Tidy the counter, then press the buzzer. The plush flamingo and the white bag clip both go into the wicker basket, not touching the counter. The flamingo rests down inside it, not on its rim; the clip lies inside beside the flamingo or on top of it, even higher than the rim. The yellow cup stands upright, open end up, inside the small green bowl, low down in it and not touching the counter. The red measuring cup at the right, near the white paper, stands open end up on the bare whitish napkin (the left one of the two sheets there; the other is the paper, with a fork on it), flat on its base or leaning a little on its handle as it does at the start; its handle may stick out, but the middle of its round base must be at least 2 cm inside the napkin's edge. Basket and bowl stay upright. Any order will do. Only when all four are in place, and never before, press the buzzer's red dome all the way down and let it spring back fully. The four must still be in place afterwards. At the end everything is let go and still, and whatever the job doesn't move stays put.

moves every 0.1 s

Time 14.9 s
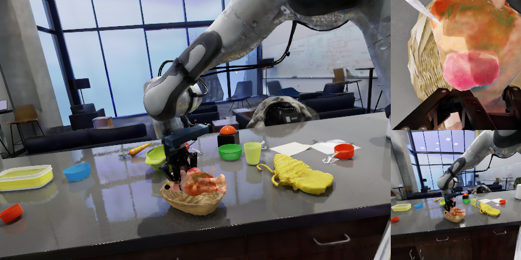C515 R484592411519597486423506437032e562474361

R500517500
R500515499
R500514499
R500513499
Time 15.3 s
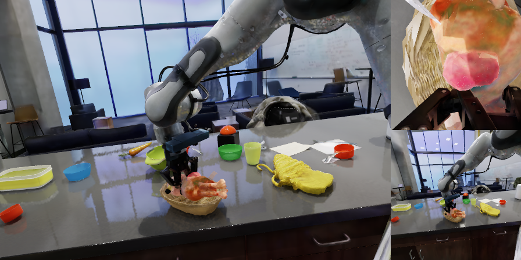C515 R484596411519597486423506437032e561475362

R500513499
R500512500
R500509500
R500507500
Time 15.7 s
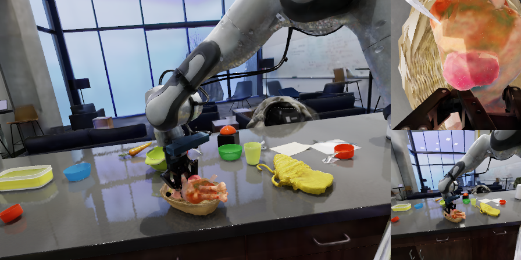C515 R484598411519597486423506436032e561476363

R500504499
R500503499
R500503499
R501503499
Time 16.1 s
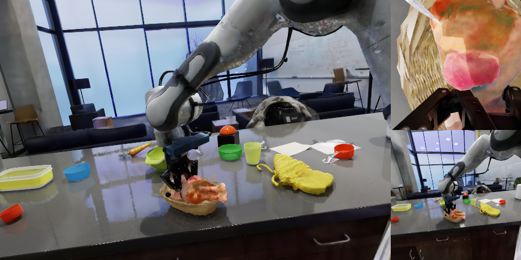C515 R484599411519597486423506436032e561476363

R501503499
R502501499
R502499499
R502498499
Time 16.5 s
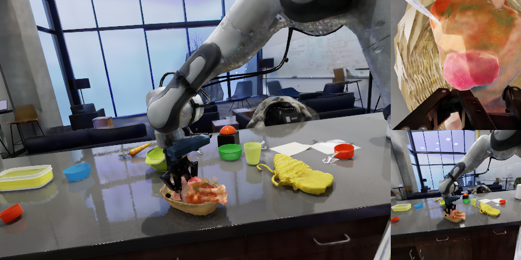C515 R484600411518598487423505436032e561476363

R502498499
R502498499
R502498499
hold
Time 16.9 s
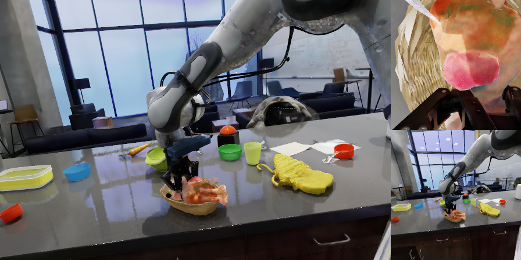C515 R484599411518598487423506437032e561476363

hold
hold
hold
hold
R500500501500499500540
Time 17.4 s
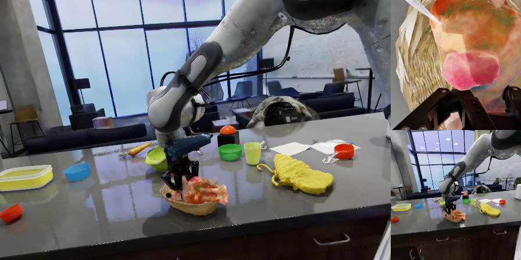C515 R484599411518598487422506437031e561475362

R500500501500499500540
R500500501500499500540
R499500500500499500532
R499500500500499500524
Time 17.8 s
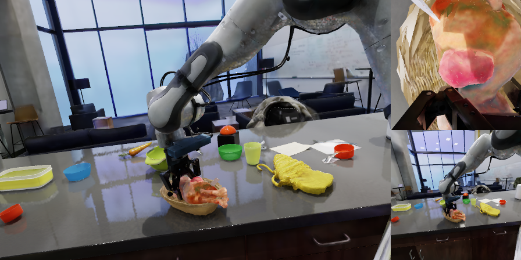C515 R484599411518598487423506437061e561475362

R499500500500499500515
R499500500500499500507
hold
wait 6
R497477502
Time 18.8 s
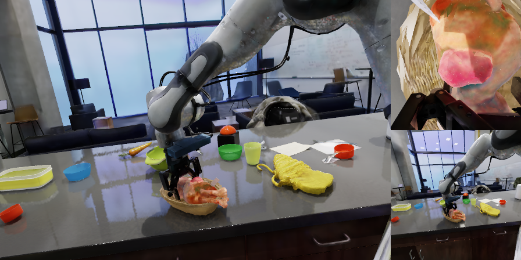C515 R484599411518598488423506437072e561475362

R494453504
R503436509500499500500
R513427513499497501500
R527442515499497501500
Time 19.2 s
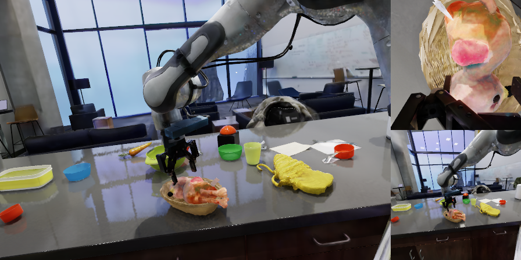C515 R484582414518598491425508435072e565472358

R538461516498497501500
R543478515497497501500
R547491513497497501500
R548496511497497501500
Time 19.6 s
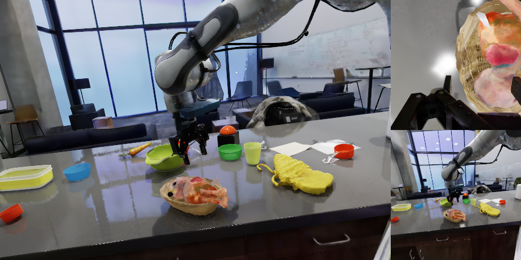C515 R496574422518598492428508431072e572468355

R547498509497498501500
R547499509498498502500
R547500510499497502500
R546501511499497503500
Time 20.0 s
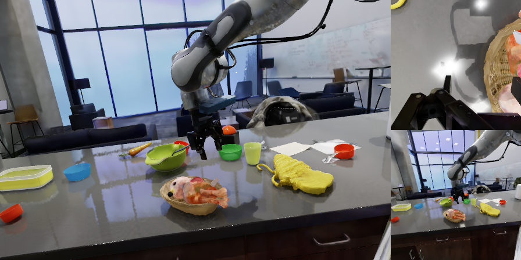C515 R509573426520598492430508429072e577466352

R546502512500497503500
R547503513500497503500
R546504513500497503500
R546504514500497502500
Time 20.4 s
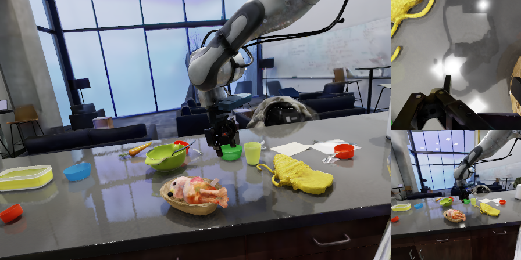C515 R523574431519598492432507427072e581464350

R546504514501496502500
R545503515501496502500
R546503515502496502500
R547503516502496502500
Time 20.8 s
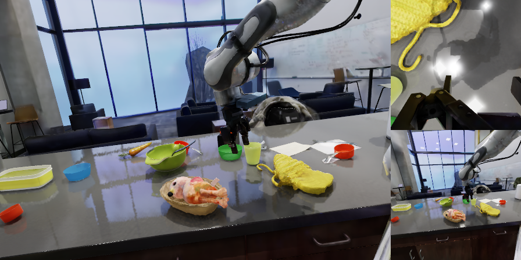C515 R536575437518598493435506424072e585463348

R547503515502496501500
R547503515502496501500
R547503516501496501500
R546503516501496501500
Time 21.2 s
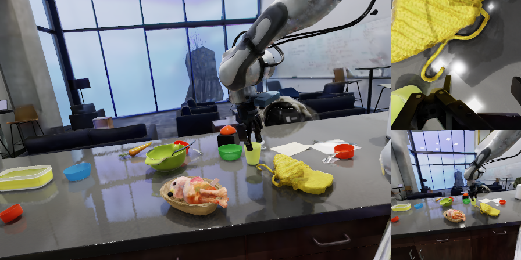C515 R548575441518598494438507422072e588462347

R546503517502496501500
R546503517502496501500
R545503516502496501500
R546503516502496501500
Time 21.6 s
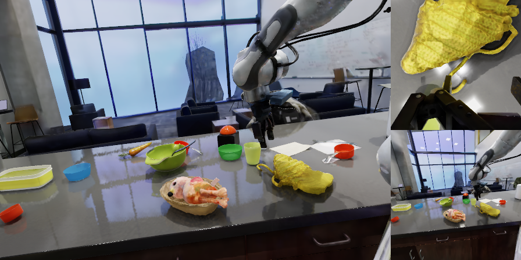C515 R563576447518598496441507420072e590462347

R546503517502496501500
R545503517502496501500
R546503517501496501500
R546503517501496501500
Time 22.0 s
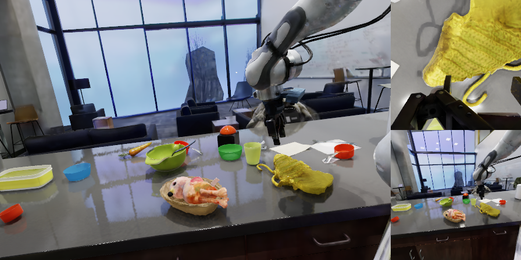C515 R576576452517598497444508417072e592462348

R545504518501497501500
R546505520502497501500
R546506521502496501500
R545507522501496500500
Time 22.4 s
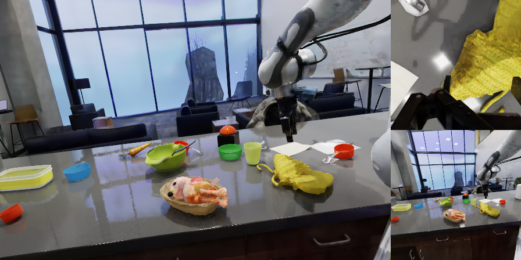C515 R590576457516599499447508416072e594462348

R546507523501496500500
R546507525501496500500
R546507526501496500500
R546507527501496500500
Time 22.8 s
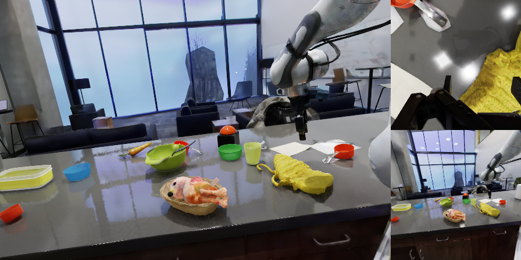C515 R603577461516599501451509413072e596463351

R546507528501497500500
R545507528501497500500
R545507528501497501500
R545507528501497501500
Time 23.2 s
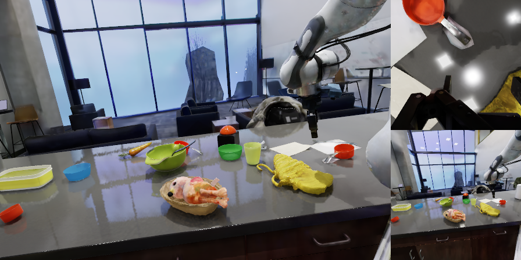C515 R617578467518598502455510411072e597464356

R544508528501497502500
R544509528501497502500
R544510528501497502500
R543511528501498502500
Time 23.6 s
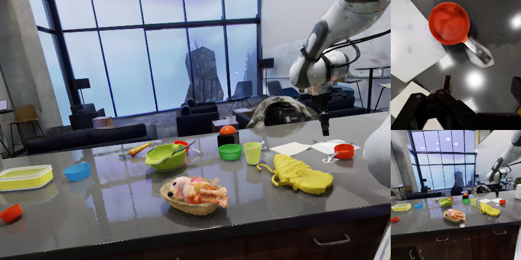C515 R630579472518598504458511410072e599467361

R544514529501498502500
R543516529501498502500
R541517528501497502500
R531515524501498503500
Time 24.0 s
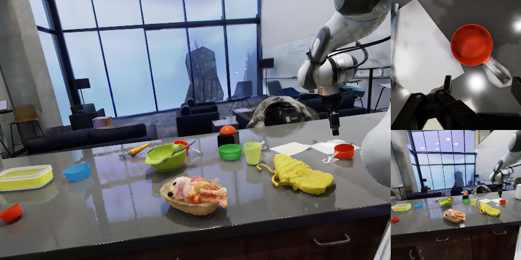C515 R642581477518598504461511408072e601470368

R524517521501499503500
R519518519502499502500
R516518517
R514518515
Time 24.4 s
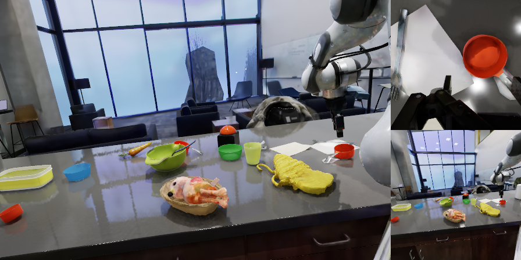C515 R648585480518598505463511408072e602473372

R512516514501500503500
R511514513501500503500
R510513513502500503500
R510512513502500502500
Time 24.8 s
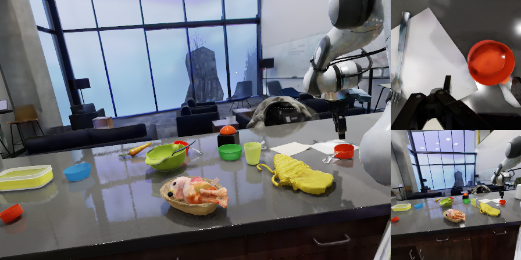C515 R650588481518598505464511407072e603474375

R509512512
R508511511
R506510510502500503500
R504508510502500503500
